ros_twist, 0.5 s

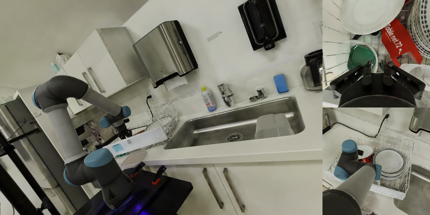R 346 387 226, 4 14 -99, 44 -89 -11, 30. Camera -191 -807 572, 63 76 -18, 63 -63 -45

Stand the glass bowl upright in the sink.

twist: {linear: {x: 0.000, y: 0.000, z: 0.001}, angular: {x: 0.00, y: 0.00, z: 0.00}}
gripper: {position: 0.030}
